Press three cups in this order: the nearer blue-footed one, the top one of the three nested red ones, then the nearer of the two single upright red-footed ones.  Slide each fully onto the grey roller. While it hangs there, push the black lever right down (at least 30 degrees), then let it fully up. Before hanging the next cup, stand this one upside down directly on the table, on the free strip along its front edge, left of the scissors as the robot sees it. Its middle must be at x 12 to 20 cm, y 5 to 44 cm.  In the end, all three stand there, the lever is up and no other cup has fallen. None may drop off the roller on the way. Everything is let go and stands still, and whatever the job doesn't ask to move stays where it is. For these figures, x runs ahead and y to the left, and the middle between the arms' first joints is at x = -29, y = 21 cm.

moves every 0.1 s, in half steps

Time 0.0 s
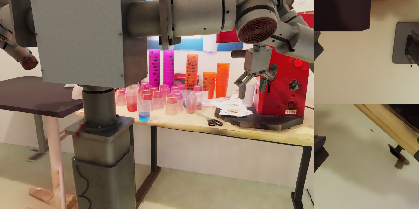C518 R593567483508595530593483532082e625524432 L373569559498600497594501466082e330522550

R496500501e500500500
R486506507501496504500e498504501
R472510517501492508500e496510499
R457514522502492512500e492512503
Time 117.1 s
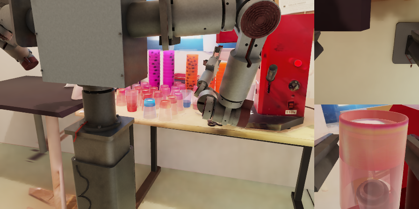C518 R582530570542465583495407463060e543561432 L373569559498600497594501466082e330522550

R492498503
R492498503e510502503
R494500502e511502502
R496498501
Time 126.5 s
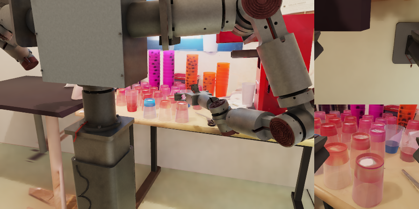C518 R533572522483514597598495518081e575553377 L373569559498600497594501466082e330522550

done
